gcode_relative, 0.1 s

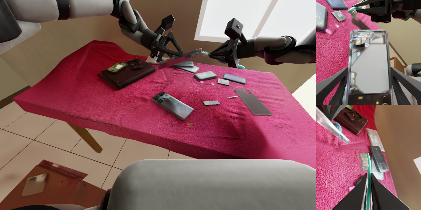R 522 -167 149, 62 65 -44, 76 -38 53, 6. L 473 -12 159, -29 -86 -41, -71 -9 70, 72. Base. Camera 64 58 329, 70 -1 -72, 0 -100 1

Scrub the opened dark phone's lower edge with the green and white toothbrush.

T1 G91 G1 X0.7 Y1.7 Z3.4 A0.2 B-0.9 C-0.6 S0.0
T2 G91 G1 X0.3 Y-0.2 Z0.0 A0.0 B0.0 C0.0 S54.7
